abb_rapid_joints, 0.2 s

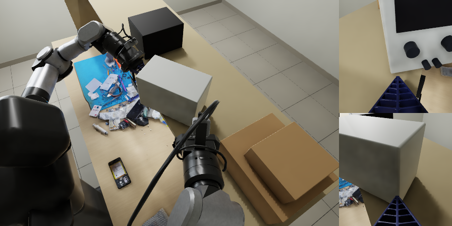R joints -67 -77 15 -91 59 -64 64, 486 -144 540, 47 83 -31, 87 -49 0, 0. L joints -52 80 -13 -87 -45 -66 -42, 467 175 477, 36 -88 -31, -93 -38 0, 0. Camera 261 -369 1060, 28 48 -83, 87 -49 1
T_ROB_R: MoveAbsJ [-66.7,-76.6,14.6,-91.1,59.2,-64.3,63.9], vmax, fine, tool0;
T_ROB_R: g_MoveTo 0.0;
T_ROB_L: MoveAbsJ [-51.7,79.6,-12.7,-86.9,-45.3,-65.8,-41.7], vmax, fine, tool0;
T_ROB_L: g_MoveTo 0.0;

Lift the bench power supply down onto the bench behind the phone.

T_ROB_R: MoveAbsJ [-64.8,-78.1,13.6,-94.6,59.1,-62.3,66.0], vmax, fine, tool0;
T_ROB_L: MoveAbsJ [-55.2,77.5,-14.7,-83.1,-47.0,-67.2,-41.3], vmax, fine, tool0;
